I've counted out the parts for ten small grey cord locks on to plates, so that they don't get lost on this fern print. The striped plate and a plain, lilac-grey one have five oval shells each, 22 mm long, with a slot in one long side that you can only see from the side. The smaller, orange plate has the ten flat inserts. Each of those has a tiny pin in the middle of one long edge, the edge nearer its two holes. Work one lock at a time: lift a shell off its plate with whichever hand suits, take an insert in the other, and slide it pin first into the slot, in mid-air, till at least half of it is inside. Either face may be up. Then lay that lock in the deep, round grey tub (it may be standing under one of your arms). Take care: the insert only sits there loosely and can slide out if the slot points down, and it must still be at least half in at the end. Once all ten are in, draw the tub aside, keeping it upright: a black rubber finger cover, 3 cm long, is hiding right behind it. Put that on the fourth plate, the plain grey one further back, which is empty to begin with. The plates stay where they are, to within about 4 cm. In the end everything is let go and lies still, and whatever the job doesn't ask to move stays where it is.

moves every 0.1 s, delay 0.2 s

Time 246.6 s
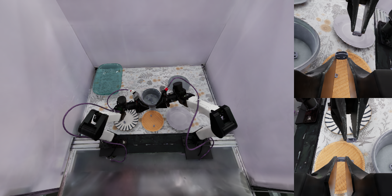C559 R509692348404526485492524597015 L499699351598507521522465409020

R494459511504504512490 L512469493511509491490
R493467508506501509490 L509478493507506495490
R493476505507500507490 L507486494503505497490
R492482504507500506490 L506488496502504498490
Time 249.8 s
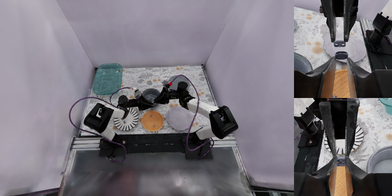C559 R506680353400507495498527596015 L506688350599492506504477403020

R500508496
R500510496
R500511495
R500513494
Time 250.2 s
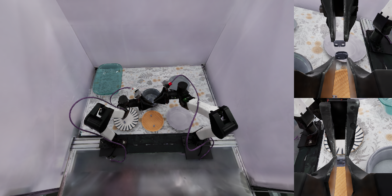C559 R506680353400507495497527596015 L506689350599492506504477403020

R500515493
R500516492
R500514493
R500512494
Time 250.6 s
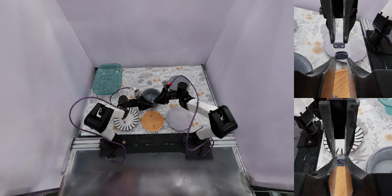C559 R506681353400507495497526596015 L506688350599491506504477403020

R500510494
R500510494
R499509496
R499505498
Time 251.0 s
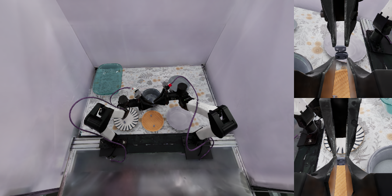C559 R506683352400507495497526596015 L506689350599492506504477403020

R499503500
hold
hold
R499501499
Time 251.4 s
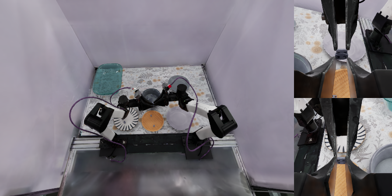C559 R506684351400507495497527596015 L506689349600492505503477403020

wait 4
R500503499
R500504499
R500504499
R500504499
R500504499499499499514
R500503499499499499513
R501502499499499499512
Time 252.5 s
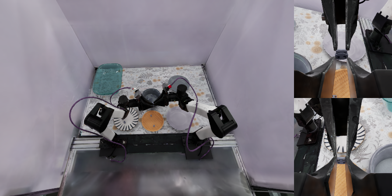C559 R506684351400507495497527596015 L506689349600492505503477403020

R504500501
R517500499500502494500 L498506500499505505490
R528502497500503487500 L496513500498510511490
R529508490500503480500 L493514507498513516490
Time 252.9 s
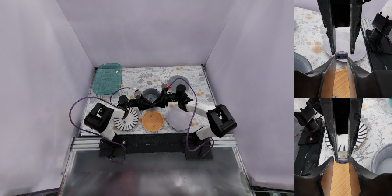C559 R505686350401508494497529596027 L506689350600492505503477403020

R526511486501502476500 L488515514498512519490
R518517485501502474500 L489507519501512519490
R516524485500503472500 L494502517502513518490
R512517487501502478500 L496504506500512514490
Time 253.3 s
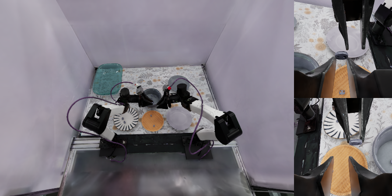C559 R512689347403525497505530595027 L506687356600503498499481402020

R510513490503503478500 L501504509502513514490
R509509492504503478500 L504510512502514515490
R505509491505503476500 L508522518503516516490
R503510491505504475500 L510530516504516516490
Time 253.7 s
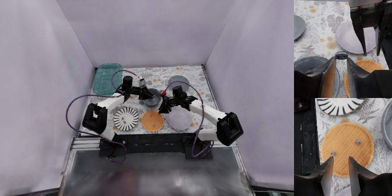C559 R514698342412546496513532594027 L507681363599514493494491401020

R502512494504505475500 L506548508503516517490
R500514496503506474500 L503558501501515518490
R501509501502507480500 L498550493499512514490
R499508500502507481500 L495549490500511514490
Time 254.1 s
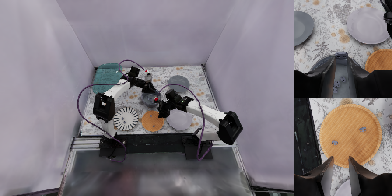C559 R514705335428570497520524595027 L512686376594531484482502402020

R497507499502508480500 L494547490501512514490
R494502501502506485500 L497537492501510511490
R491504500502506483500 L498543492500511511490
R491506500502508482500 L496548489499511512490
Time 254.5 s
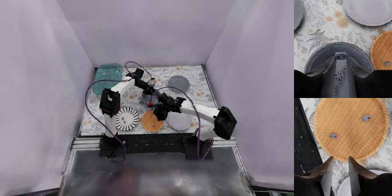C559 R513712332446584499526518595027 L512699378587545478473505404020

R491502501502507485500 L497537491498509509490
R489506497502506483500 L498539489497509510490
R490507498502507481500 L498538487497508510490
R490502501502507486500 L499529488497507507490
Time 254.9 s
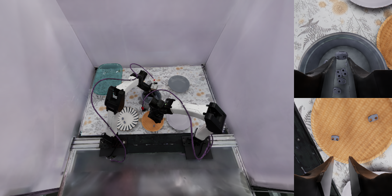C559 R510717329463593500531512594027 L513710379579555473465505407020

R490505498501506485500 L499529487495506506490
R494504499501507484500 L498525487495506506490
R491502501501507485500 L499522488494505505490
R492504500500505488500 L498520487494504504490
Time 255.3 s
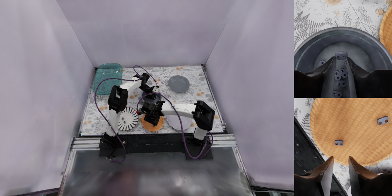C559 R507722327477597501534507594027 L513717378574561470459505409020

R498502501500505492500 L498517486493504503490
R499499503500504495500 L498514485493504503490
R496497503500503497500 L498514485493503503490
R494494503 L498511485493503502490
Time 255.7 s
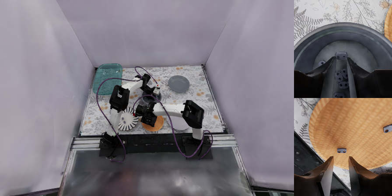C559 R505727326492600501538502593027 L513722379571564470456506410020

R495495503500502498500 L498511485492502502490
R496496503 L498513485492503502490
R497496504500502498500 L498514485492502502490
R497494504 L498514485492503502490
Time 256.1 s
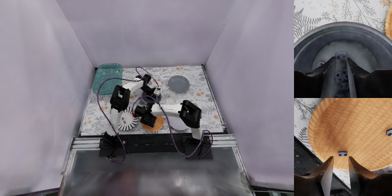C559 R504729325495600501538501592027 L514724379569565469455506411020

R497492504 L499512485492502502490
R496490504 L498510485492502502490
R497489504 L498509486492502501490
R497489504 L498507486492502501490
